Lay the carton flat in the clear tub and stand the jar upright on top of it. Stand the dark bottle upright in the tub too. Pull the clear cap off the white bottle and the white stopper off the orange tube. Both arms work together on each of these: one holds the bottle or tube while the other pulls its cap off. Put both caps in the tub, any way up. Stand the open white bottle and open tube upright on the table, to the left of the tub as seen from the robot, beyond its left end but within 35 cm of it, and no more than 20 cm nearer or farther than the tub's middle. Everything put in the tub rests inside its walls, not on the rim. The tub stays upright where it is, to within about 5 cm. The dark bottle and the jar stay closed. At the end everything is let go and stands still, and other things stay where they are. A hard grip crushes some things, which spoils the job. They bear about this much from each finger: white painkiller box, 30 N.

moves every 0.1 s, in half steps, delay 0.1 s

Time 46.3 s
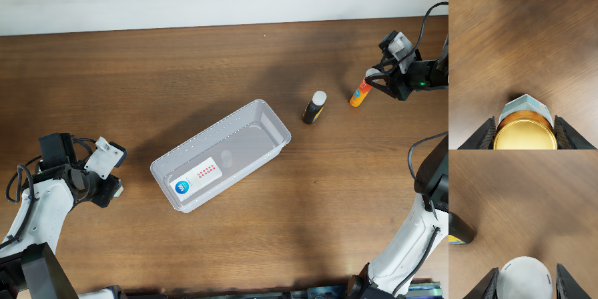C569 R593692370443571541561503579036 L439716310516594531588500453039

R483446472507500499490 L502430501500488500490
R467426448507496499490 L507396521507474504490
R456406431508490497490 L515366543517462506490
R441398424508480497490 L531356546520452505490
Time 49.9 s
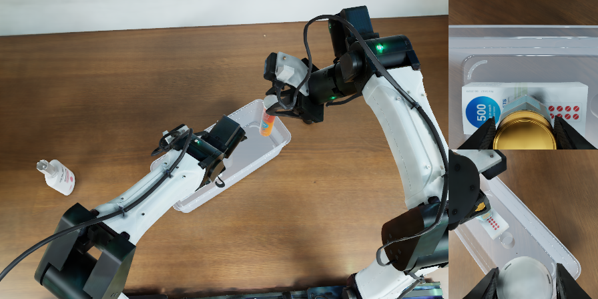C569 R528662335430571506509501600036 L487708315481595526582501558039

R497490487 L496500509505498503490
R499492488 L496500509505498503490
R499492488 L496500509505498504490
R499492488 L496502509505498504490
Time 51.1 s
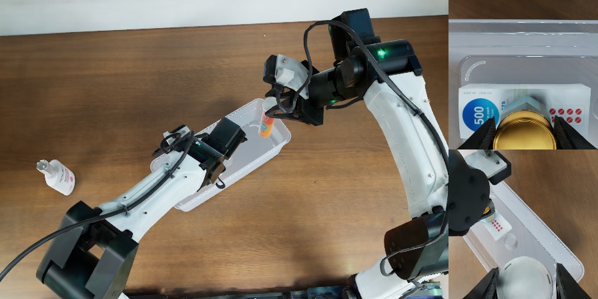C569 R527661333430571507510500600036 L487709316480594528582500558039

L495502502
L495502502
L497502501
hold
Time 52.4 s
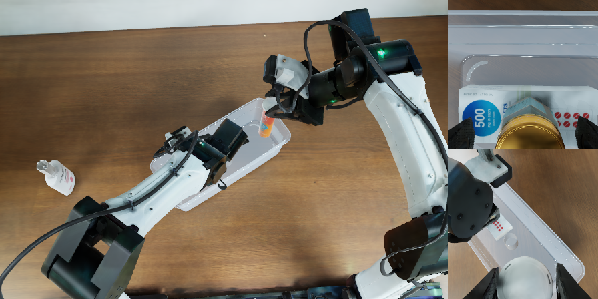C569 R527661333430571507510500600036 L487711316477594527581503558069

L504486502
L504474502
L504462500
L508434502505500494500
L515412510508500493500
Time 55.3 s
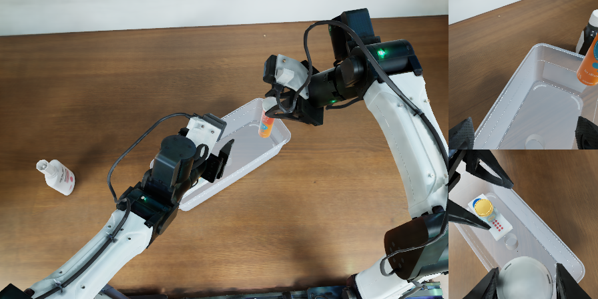C569 R527661333430571507510500600036 L504681328549544575584500445069

L546502489514564489500
L545500486513564486500
L546496484515564483500
L543490485514564480500
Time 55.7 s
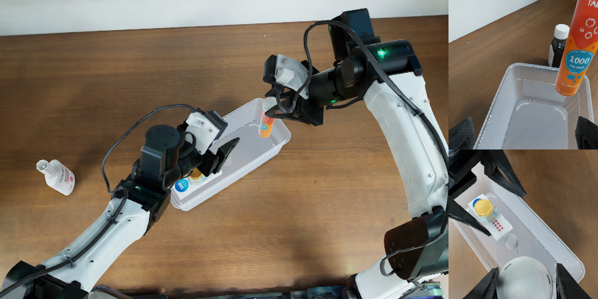C569 R527661333430571507510500600036 L508680330569534563568500426069

L543484485512564479500
L541472489513564478500
L541454493518564473500
L538448494518562473500
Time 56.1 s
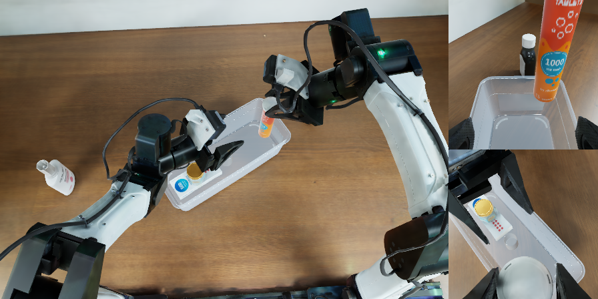C569 R527661333430571507510500600036 L512680331586524545547497412069

L532452489512550479500
L526454488509536487500
L516462490509524491500
L512472495505516494500
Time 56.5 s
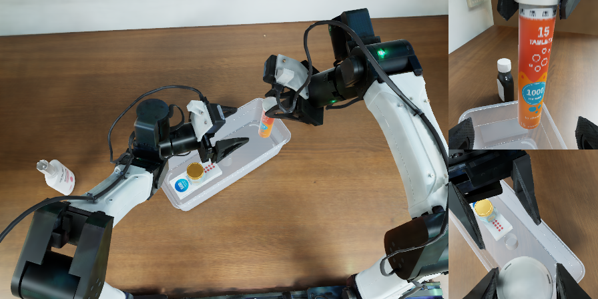C569 R527661333430571507510500600036 L516676330594515531531498405069

L508482497504512495500
L507484499504510495500
L506484501504510495500
L506484501504510495500
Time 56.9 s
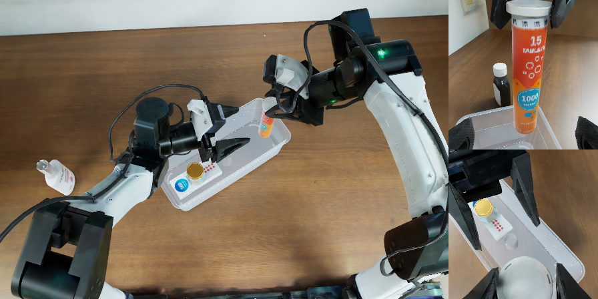C569 R527661333430571507510500600036 L516675330595514529529499404069

L504488500504508497500
L502490501
L499496502
hold
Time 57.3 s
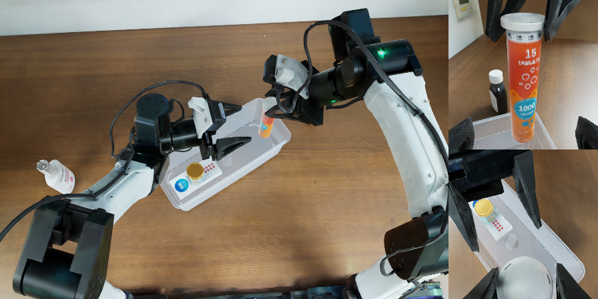C569 R527661333430571507510500600036 L517673330596512525525500403069

hold
hold
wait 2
L511500505
L521500508
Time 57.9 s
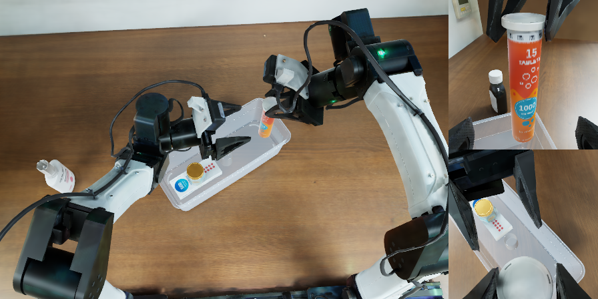C569 R527661333430571507510500600036 L517673330596512525525499403069

L534502512
L542502514
L546502511
L541504511
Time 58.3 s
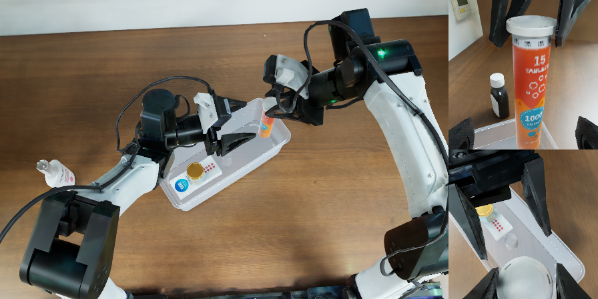C569 R527661333430571507510500600036 L521674332596512524524500403069

L535504510
L531504509
L530502508
L528502507
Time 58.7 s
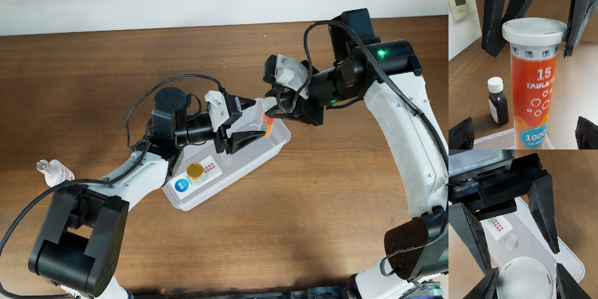C569 R527661333430571507510500600036 L525674334596513525525500403069

L524502505
L522502504
L522502504
L525502503
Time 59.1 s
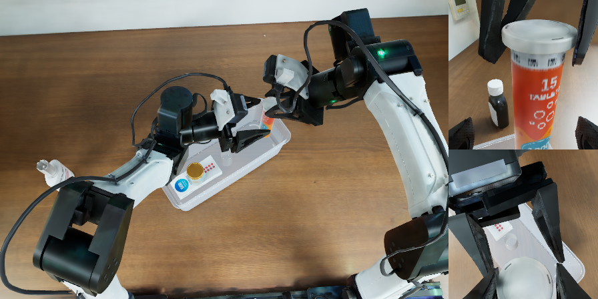C569 R527661333430571507510500600036 L527675335596513525525500403069

L525502503
L523502503
L519500503498496499470
L515500501498496499470
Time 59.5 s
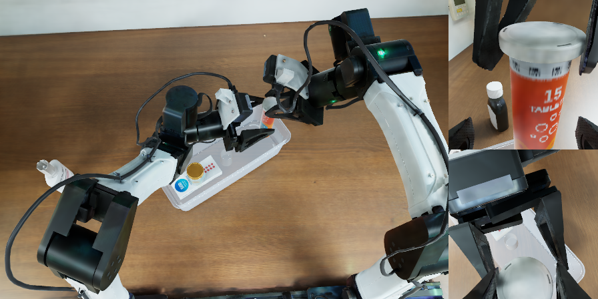C569 R527661333430571507510500600036 L529675335596512525525500403053

L513502500498496499486
L512502499
L512502499
L512502499
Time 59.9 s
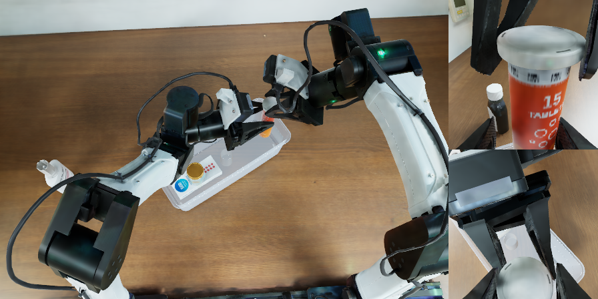C569 R527661333430571507510500600036 L530674335596512525525500403040

L510504498497498501460
L504502500497498501460
L501502503499498502472
L498502504500498500472
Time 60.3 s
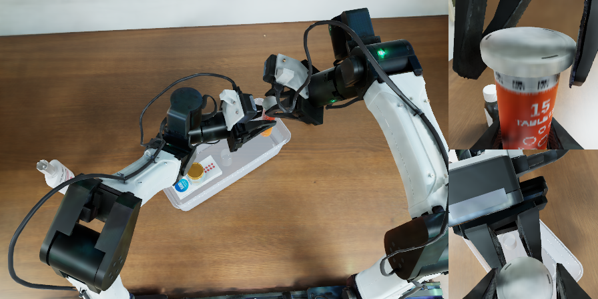C569 R527661334430571508510499600036 L531675334596512525525500403028

L498502504500498500473
L498502504
L498502504
L498502504
L498502504
L498502504
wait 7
R498488499
R498476499
R498452499
R497432501 L500504500
R494436504506498505490 L497506501
R496470507505498503490 L500500496
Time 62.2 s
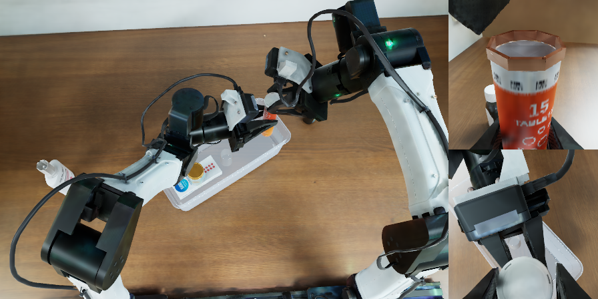C569 R527652332429570506509501600036 L531676336595513529529499404028

R501504512 L502492487503508499490
R503512513 L503490486503508499490
R503510513 L503490486503508499490
R505508512503502495490 L503488486505508498490
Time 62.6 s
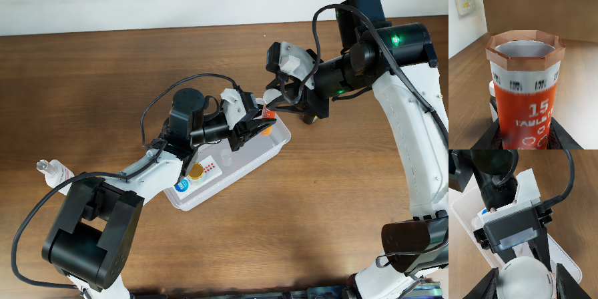C569 R527651332428569506509501600036 L531677336595514529529498404028

R505508509503502495490 L502488487505508498490
R505508507 L502488492504506497490
R505508507 L500490496
R504506506 L499490497
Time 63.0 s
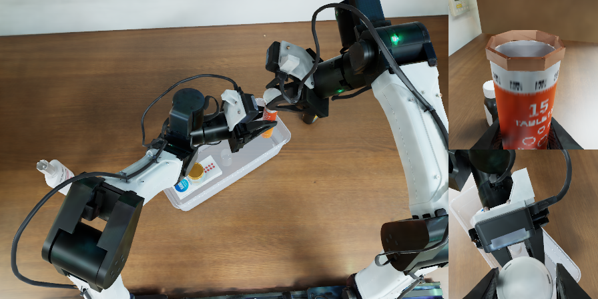C569 R527652332429570506509501600036 L532676335596513525526498403028

R502504505 L498492499
L499494502
L499494502
L497496501
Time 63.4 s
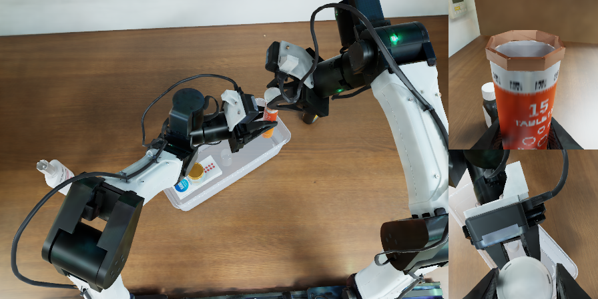C569 R527652333430571507510500600036 L532676334596513525525498403028

L497496501
L497496501
hold
L497496501
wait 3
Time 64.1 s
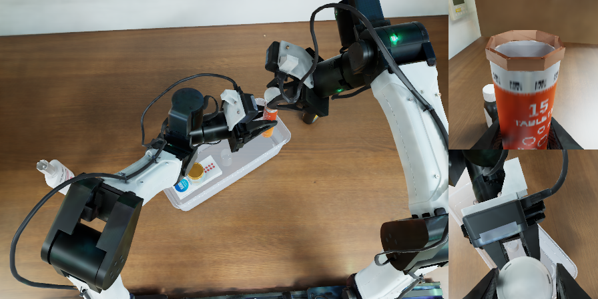C569 R527652333430571507509500600036 L531675335596512525526499403028

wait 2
L488502497
L474502494
L451498487
L437494483
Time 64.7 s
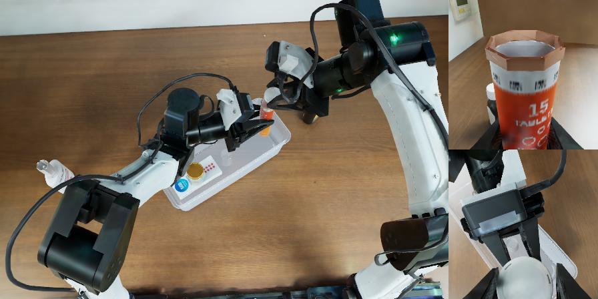C569 R527652333430571507509500600036 L527674335596512527527499404028

R500514500 L427490480499500502490
R499526502499498497490 L425486476499496502490
R499554497495488488490 L424488478499490502490
R497574496494480479490 L425488481500486500490
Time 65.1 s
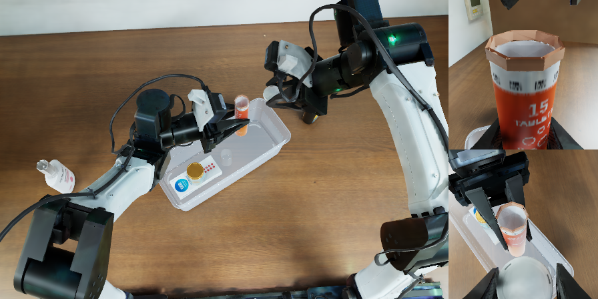C569 R527654334430571507508498600036 L513670333594512533533500406028

R495596497496472471490 L423496484497484501490
R496600500501468467490 L422502486496482500490
R499596497504464464490 L421506488496480500490
R501594498507464463490 L421510488496480500490
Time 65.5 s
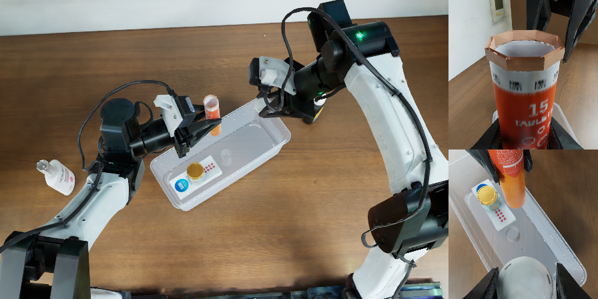C569 R524669334440580495493501600036 L499667332589511545545501411028

R501592503511462463490 L420516490495480502490
R501588503512462461490 L420520490493480501490
R502590501512462461490 L420526490496480500490
R501590503514462462490 L422530491496480500490
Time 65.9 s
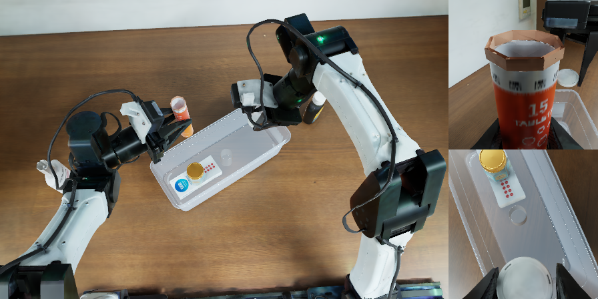C569 R521683334457589487474502597036 L484667331581511557558501418028

R503590504516462463490 L424536492496482500490
R505596498514462462490 L427538491496482500490
R506600492512464461490 L427544491496482498490
R507602490512466461490 L429548490496482498490
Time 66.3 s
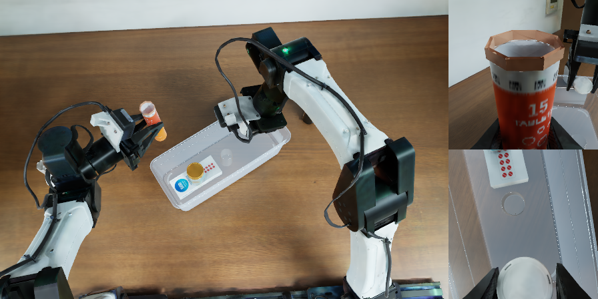C569 R517696335473596490456497590036 L469671330572511568569501427028

R510590489509474469490 L433556492495482497490
R512580490506480474490 L436568493492482498490
R514566489503488481490 L441582493488480497490
R512558488500494487490 L443588494489480495490
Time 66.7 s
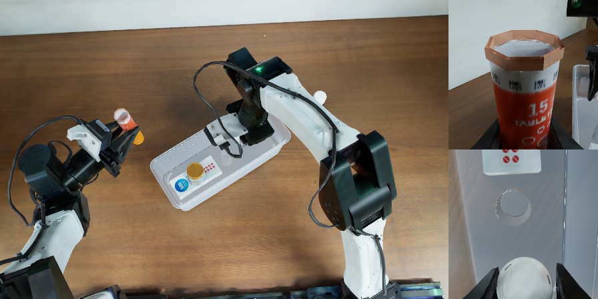C569 R515707335484598493446497584036 L456676329562510578578504437028

R512550486496496489490 L449594495487482494490
R511546483495498491490 L455600496486482493490
R512544484495498491490 L473598496486488493490
R512540484495498491490 L486594497486492493490
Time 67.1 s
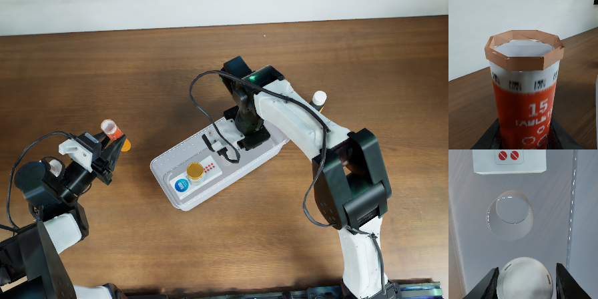C569 R514712335485599494445497583036 L448687329555509583583505444028

R516536486495500491490 L495584497486496493490
R518534486495500491490 L497578496487496494490
R518534486495500491490 L498568495487496494490
R517534488495500493490 L500564496486496493490
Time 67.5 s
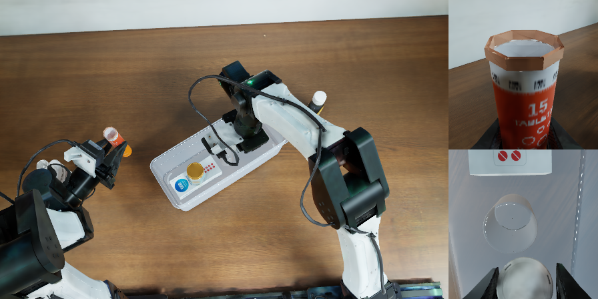C569 R514715335485599494445497583036 L448696329554509583584504445028

R518534486495500493490 L500556496487498494490
R518534486495500493490 L500552496489498495490
R518528486495500493490 L500548496489498495490
R516524486495500493490 L500544496489498495490
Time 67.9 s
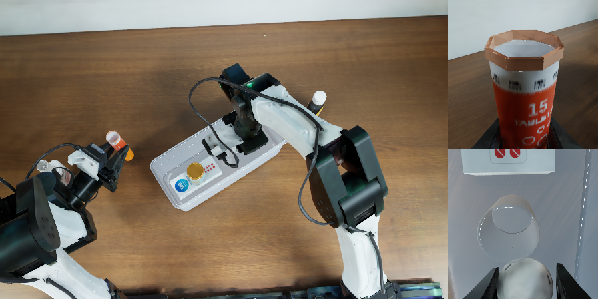C569 R514717335485599494445497583036 L448700329554510583584503445028

R516520486495500493490 L502542496491498496490
R518520486495500493490 L502542496491498496490
R518520486495500493490 L502542496489498495490
R518520486495500493490 L502542496489498495490
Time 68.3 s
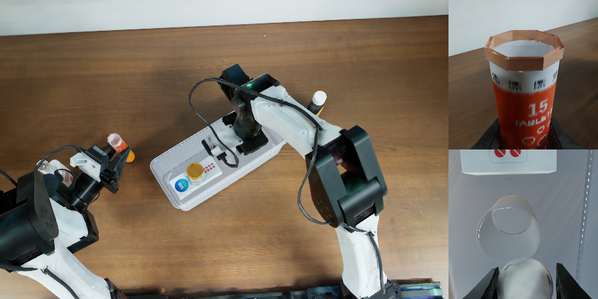C569 R514718334486599493445498583036 L448703329554510584584503445028

R513514491496500494490 L501536498491498496490
R509508495 L501532498491498496490
R507504499 L501528498491498496490
R505502498 L501526498493498496490
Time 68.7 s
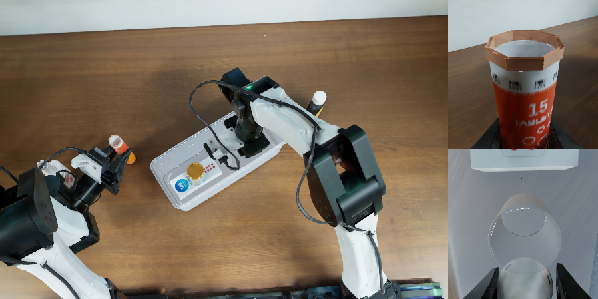C569 R515720333488599492445500583036 L448704329554510583584502445028

L501526498491498496490
L501526498491498496490
L500520500493498496490
L500514500495498497490
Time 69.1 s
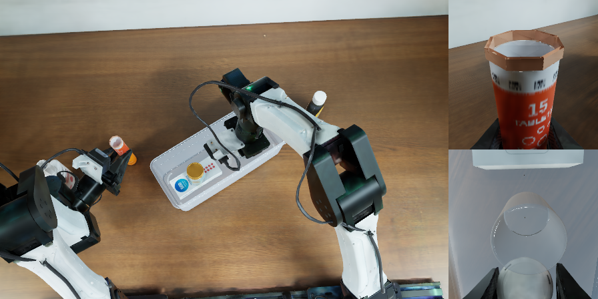C569 R515720333489599492445500583036 L448706328554511583584500446028

L500508500
L500506500
L500506500
L500506500
L500506500
L501506498
L500506500
L500506500
L502506501
L503506499
L500506500
R500500500500500500519 L500506500498500499536
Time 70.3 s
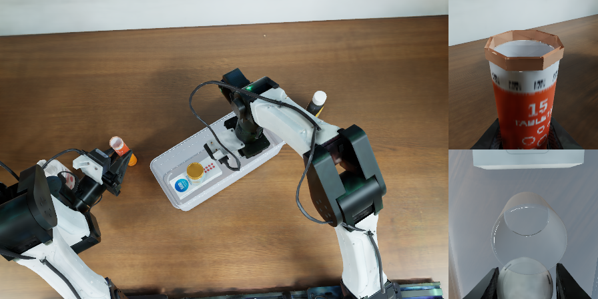C569 R515720333489599492444500583036 L448706328554511584584500446028

R500498500500500500519 L500506500498500499536
R500500500500500500517 L500502500498500499527
L499488502
L499486502505502503500
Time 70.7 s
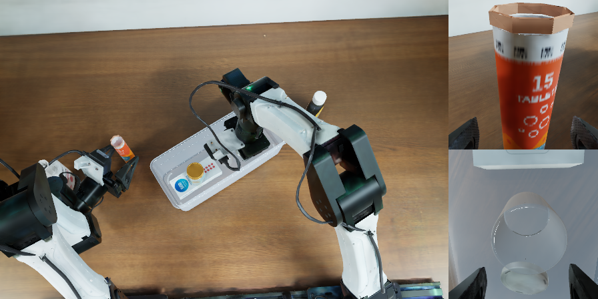C569 R515720333489599492444500583054 L448709328553514584585497447063

L499484502505502503500
R500486500 L494478495505502503500
R500472500 L489470486505502503500
R498444504 L481462471503502504500
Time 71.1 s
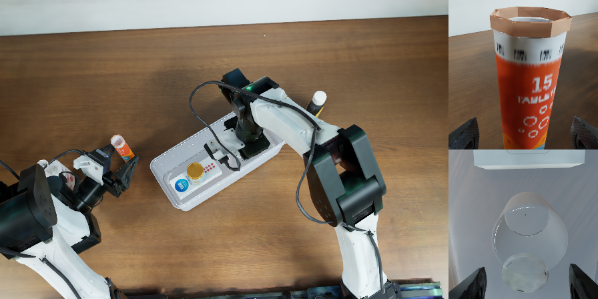C569 R516720332490599490444502583054 L447707328553514584585497447063

R494418513505504504500 L479460456499504502500
R488398525508518511500 L482452446502506505500
R484388528509532518500 L485448444506508505500
R483384525509546522500 L491452446512508508500
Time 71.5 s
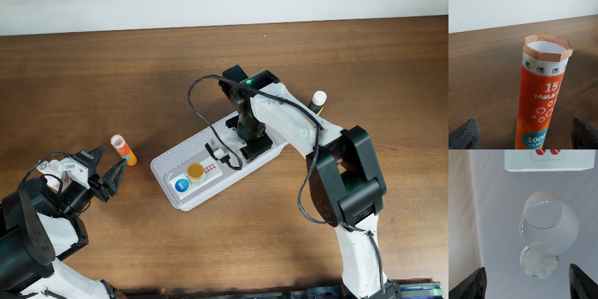C569 R517713330491599486448507585054 L441701322551518584586491450063

R483382525507554526500 L497458452516508508500
R491388522506558528500 L502474463513510506500
R498394521504558529500 L503486470510510503500
R515406523504558529506 L502490479510508503500
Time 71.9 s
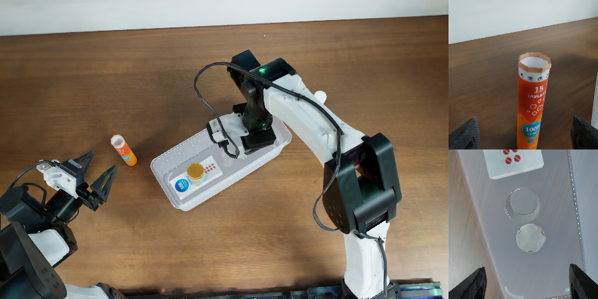C569 R518702333481598491471503596054 L439697317551516584586496449063

R527420522502558528506 L498490481510506503500
R539438517501558525505 L500490482506506501500
R542450518501556525500 L500488482504506500500
R544458515503556526500 L502486487507506504500
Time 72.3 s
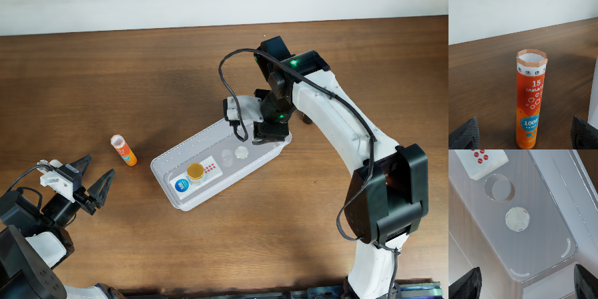C569 R526695336470595499499501600062 L438697315552515584585495448063

R546458516503554526500 L499484493511506505500
R547458514503554526500 L500486496509504504500
R545460518506554525500 L500488496507504504500
R548462517507554526500 L499488497505504503500
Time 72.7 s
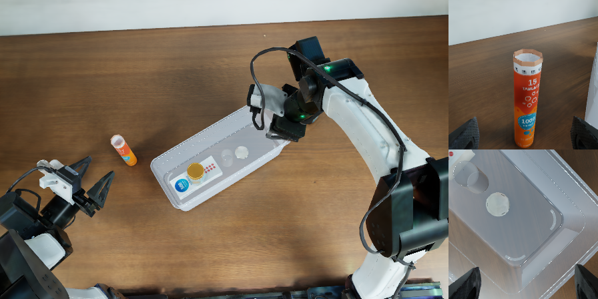C569 R535694340463592511527499596062 L438696314552515584585497448063

R548462517507554526500 L500490496506504501500
R550464516508554524500 L498490499505504503500
R548464517508554524500 L500492500
R548466515509552522500
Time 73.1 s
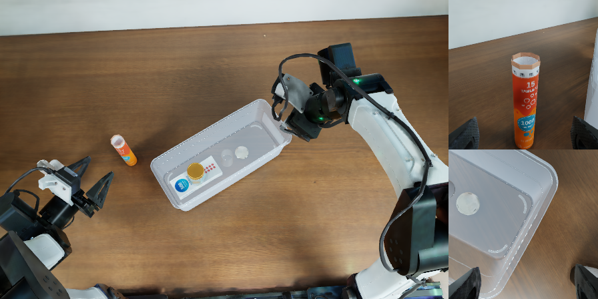C569 R545693343460588526552498585062 L438695314554514583584498446063

R549466518511552523500 L499496502
R551466518512552521500
R552466517513552520500
R547468514512548517500
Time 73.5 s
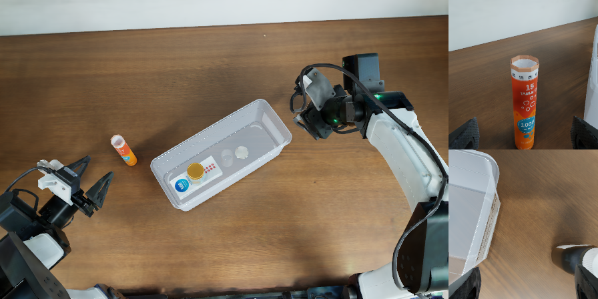C569 R554692346462583542572499569062 L438694314554513583584499446063

R545470513511544514500
R540472513510538512500
R536474513509532509500
R531472513508524506500
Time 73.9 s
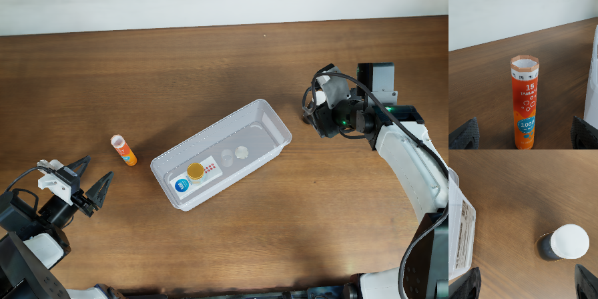C569 R560692347466579551584501555062 L438695314554513583584499446063

R528472511509518504500
R525470512510514503500
R522470509510512503500
R520470510508508502500
